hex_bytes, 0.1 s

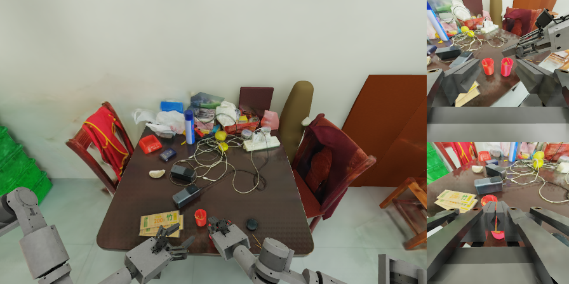R -5 777 377, -36 59 72, 90 2 43, 1. L -107 728 309, 57 45 69, 77 0 -64, 60. Base. Camera 900, 0 68 73, 100 0 0

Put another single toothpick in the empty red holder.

7D780D80A7F784B808FB48008008008008008002B5800800800
